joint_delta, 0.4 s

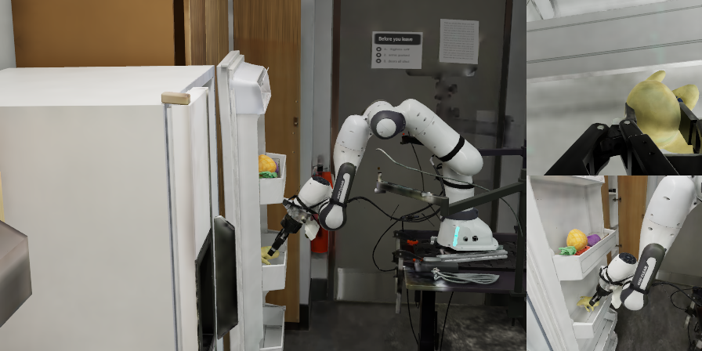R joints 11 49 -9 -116 -3 197 16, 692 27 93, 54 -4 -84, 8 100 1, 42. Camera 406 2932 1142, 11 -96 -25, -99 -11 0

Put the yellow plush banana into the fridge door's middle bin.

R476526525552480427492461
